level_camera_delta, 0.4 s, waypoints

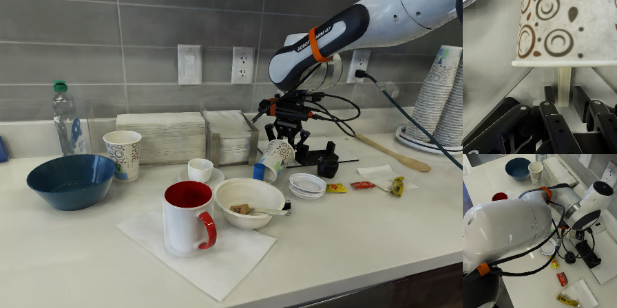R 185 383 802, 0 100 -5, -88 2 48, 27. Camera 407, 3 44 90, 100 -7 0

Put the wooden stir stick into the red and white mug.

R499509500502500502501
